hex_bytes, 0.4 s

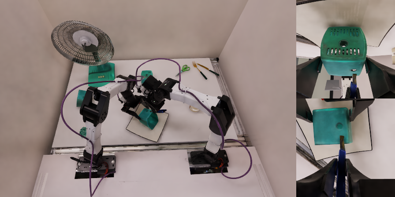R 36 808 453, -29 94 19, 59 2 81, 13. L -34 881 474, 39 88 -26, 56 0 83, 77. Camera 964, 0 84 55, 100 0 0

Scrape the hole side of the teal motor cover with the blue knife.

8068027FB7E5800806FFF800800800800800800561
